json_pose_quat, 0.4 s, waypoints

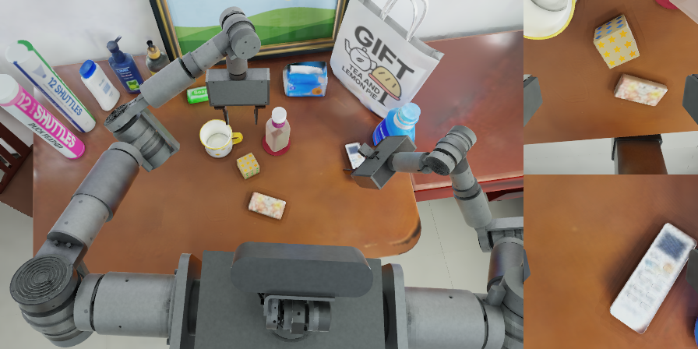R 408 -206 141, 32 38 -87, 76 -65 0, 78. L 481 120 222, -28 -3 -96, 6 -100 1, 70. Camera 4 39 1196, 32 2 -95, 5 -100 0
{"right": {"position": [0.408, -0.206, 0.141], "rotation": [0.109, -0.877, -0.406, -0.234], "gripper": 0.078}, "left": {"position": [0.481, 0.120, 0.222], "rotation": [0.009, 0.990, 0.031, -0.140], "gripper": 0.070}}

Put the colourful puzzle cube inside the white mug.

{"right": {"position": [0.408, -0.205, 0.141]}, "left": {"position": [0.455, 0.120, 0.178], "rotation": [-0.017, 0.973, -0.217, -0.076]}}
